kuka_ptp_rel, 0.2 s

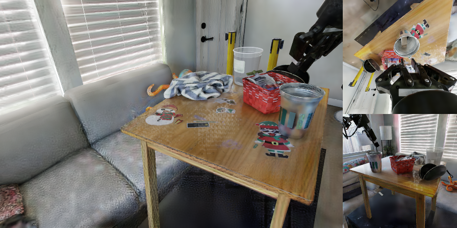R joints 2 -58 11 -160 0 127 25, 358 55 174, 42 -8 -90, 25 97 3, 33. Camera 145 595 334, 71 -52 -47, -61 -79 -6

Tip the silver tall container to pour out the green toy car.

PTP_REL {A1 -2.42, A2 6.69, A3 -1.91, A4 2.03, A5 -2.13, A6 7.91, A7 -2.64}
GRIP(32.8)
